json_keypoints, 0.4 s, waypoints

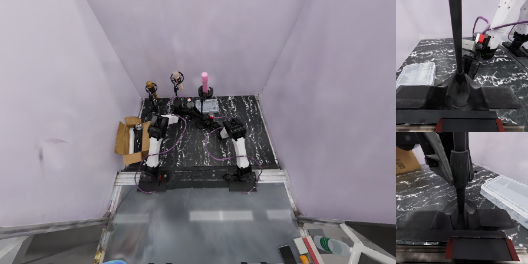R 447 -26 44, 51 86 2, 86 -51 0, 16. L 447 -25 128, -11 -99 0, -99 11 -1, 24. Camera -197 -22 977, 50 2 -87, 1 -100 -2
{"right": {"points": [386.0, -129.3, 41.7, 431.8, -17.0, 44.4, 463.1, -35.7, 44.5]}, "left": {"points": [460.2, 94.7, 128.0, 425.4, -22.3, 128.3, 469.5, -27.0, 128.6]}}

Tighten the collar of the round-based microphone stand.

{"right": {"points": [378.7, -130.3, 26.3, 428.1, -20.9, 17.2, 445.5, -30.7, 15.8]}, "left": {"points": [464.2, 92.5, 126.8, 417.6, -22.7, 126.8, 481.3, -30.6, 126.1]}}
